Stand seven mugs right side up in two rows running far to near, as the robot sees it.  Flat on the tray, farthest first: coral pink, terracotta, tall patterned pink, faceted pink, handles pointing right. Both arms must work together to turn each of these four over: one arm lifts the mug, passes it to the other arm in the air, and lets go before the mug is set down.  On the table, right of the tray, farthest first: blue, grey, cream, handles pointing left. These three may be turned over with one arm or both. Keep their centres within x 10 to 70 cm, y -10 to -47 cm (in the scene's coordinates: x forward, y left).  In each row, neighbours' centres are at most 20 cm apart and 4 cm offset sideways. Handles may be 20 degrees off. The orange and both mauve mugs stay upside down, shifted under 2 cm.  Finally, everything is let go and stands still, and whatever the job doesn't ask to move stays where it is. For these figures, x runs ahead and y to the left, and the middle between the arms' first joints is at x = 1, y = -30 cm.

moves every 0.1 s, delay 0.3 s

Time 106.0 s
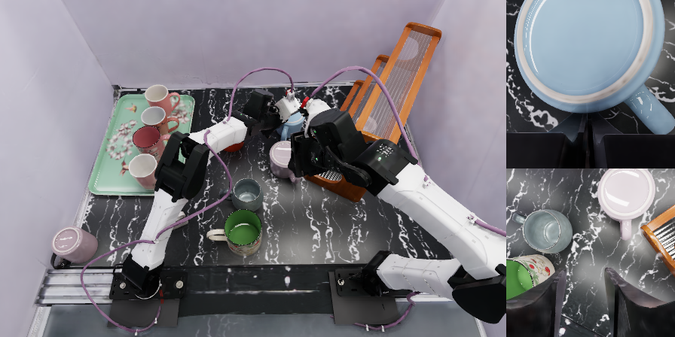C559 R527652347461567563591515539039 L520701416559559555549527417000

L509501508
L509502507
L508502506
L508501506
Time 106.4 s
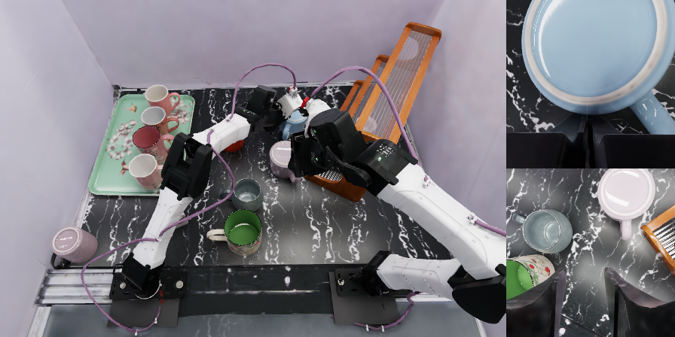C559 R527652347461567563591515539039 L522701419559559555549527417000

L508499504501501501500
L507498502502501500500
L505499500
L505499499
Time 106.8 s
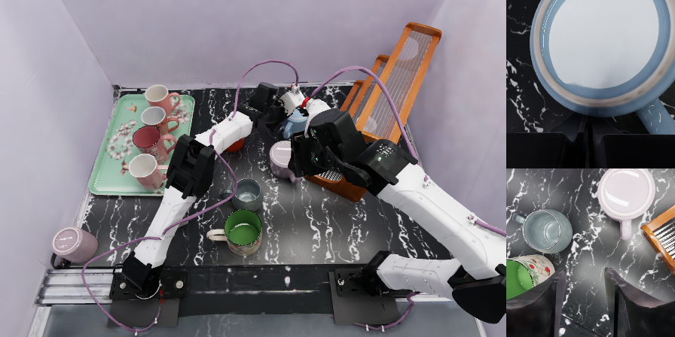C559 R527652347461567563591515539039 L524701422559559555549527417000

L504498499
L504496498503501500500
L502495496503501500500
L500493494504501499500
L498492491503501500500
L496482490504501499500
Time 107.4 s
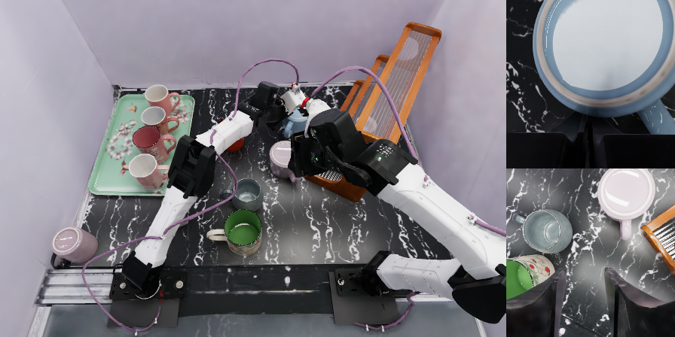C559 R527652347461567563591515539039 L524701422559559555549528417000

L498467494506501498500
L499463495507501497500
L500465497506501498500
L499471495504501499500
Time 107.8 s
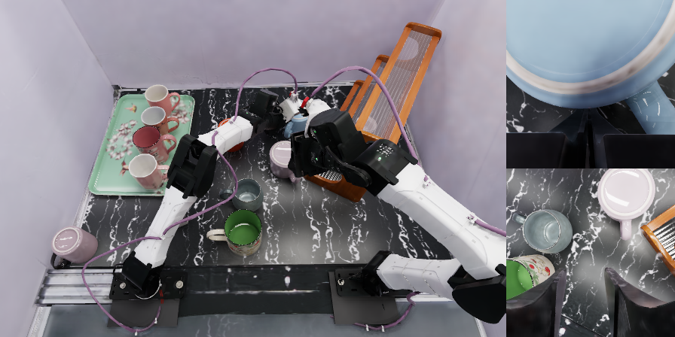C559 R527652347461567563591515539039 L522708419558563552548525416000

L498468493501501501500
L496463490499501502500
L492442485497500502500
L491419484497499501500
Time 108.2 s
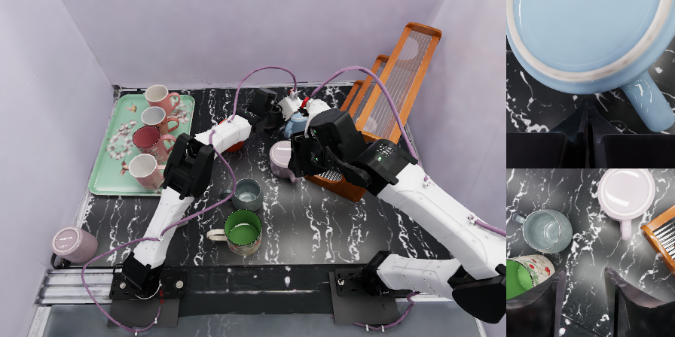C559 R527652347461567563591515539039 L522705418558561553549526417000

R501503510497507498500 L485392478497494495500
R503505519494513497500 L478376471497490490500
R505511535490523496500 L465381458496484485500
R506518546487529495500 L457391452495480482500
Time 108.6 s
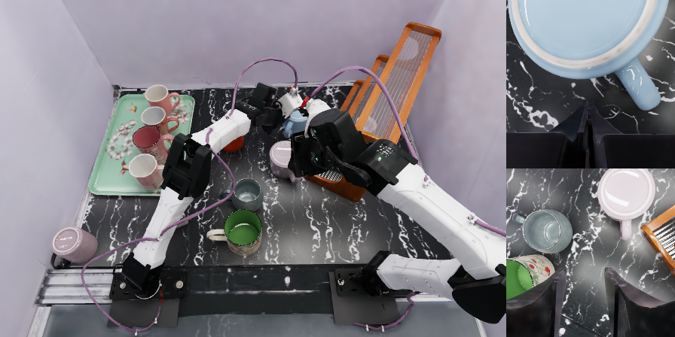C559 R528652347461567563591515539039 L520694416556566550548523415000

R508527557485535493500 L450415445494478482500
R510533563484538492500 L446435445494477482500
R510537568487538492505 L447455449494479485500
R511539568490537492505 L451464453496482487500
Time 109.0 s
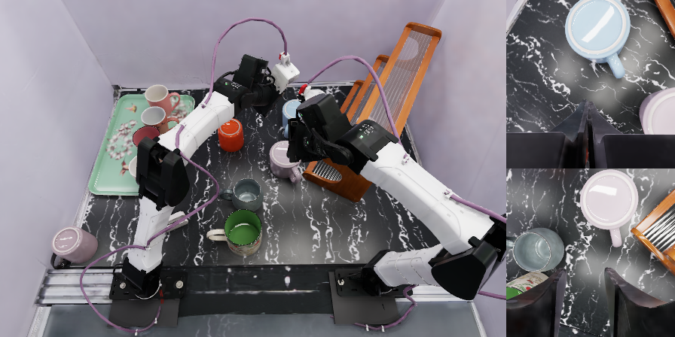C559 R528656361480575563598513515039 L511659402559558556562512423000

R511539567496534492506 L461469464499486490500
R510537568501532492500 L468475471501489493500
R511535560504528491500 L480484484502494497500
R512533554506525491500 L487493492502497500500
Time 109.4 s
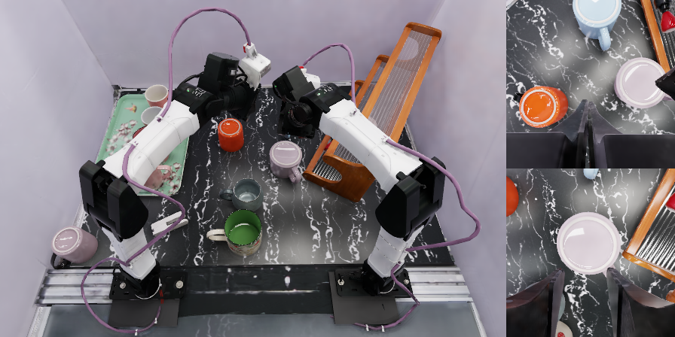C559 R529667384507582557598506480044 L496647385556555562575499434000

R512530538504519492500 L491499498
R512526527503514493500 L492502499
R509518513500508495500 L492502499
R505511504499503497500 L492502499
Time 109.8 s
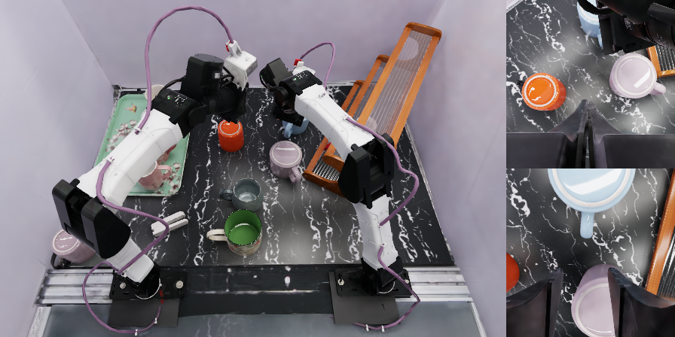C559 R529678403525578558591503458046 L494642382556552565577497436000

R503506500498501498500 L492502499
R503504499 L493501499
R503504499 L495498499
R503504499 L497495499
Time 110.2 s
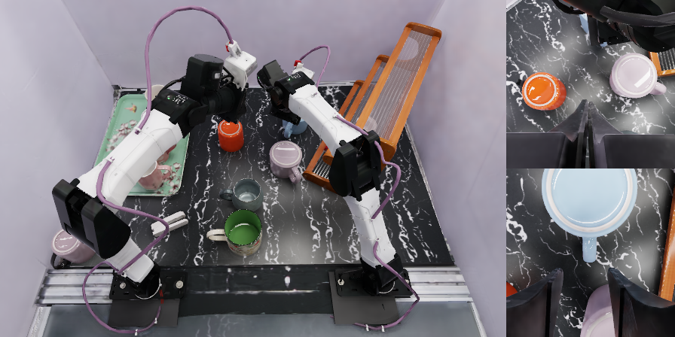C559 R530681407529577557589501454046 L493643382556552565577497436000

R503505498498501498500 L498495499
R504506498498501498500 L500497500
R504506498498501498500
R503506499498501498500 L501502501
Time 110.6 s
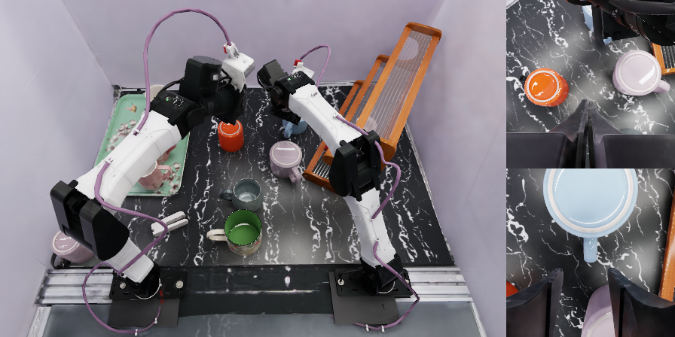C559 R530681407528577558589502454046 L492643381554552566578498438000

R502505499 L501502501
R502503499 L501502501
hold
R501498500
